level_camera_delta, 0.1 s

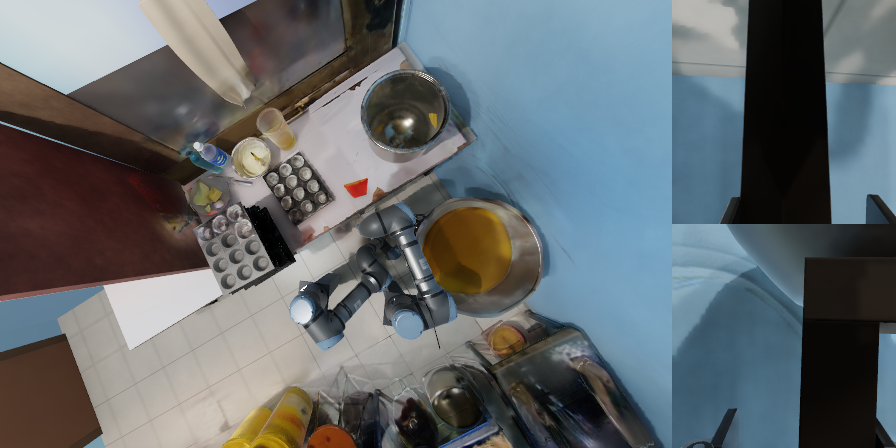R 389 1545 120, 98 -18 4, 3 -1 -100, 73. L 378 1729 114, 71 38 59, -64 1 77, 72. Camera 1956, -13 99 8, 99 13 0

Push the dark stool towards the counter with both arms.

R496498508501499501499 L497491516502497499499
